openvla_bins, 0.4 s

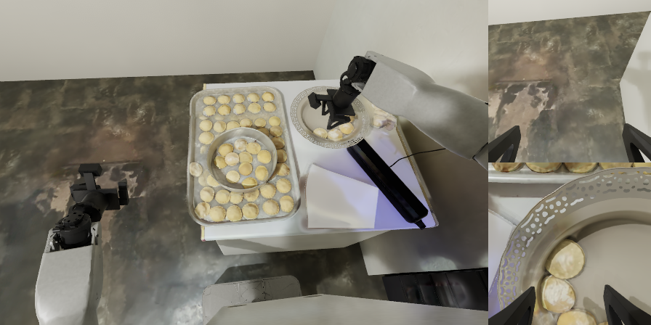R 285 -146 824, -18 49 86, -10 -87 48, 58. L -401 62 714, -16 -43 89, 99 -2 17, 89. Base. Head -6 63. Camera 814, 1 -45 -89

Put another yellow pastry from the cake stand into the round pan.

188 119 143 128 136 142 164 128 128 128 128 128 128 252 128 128 128 128 128
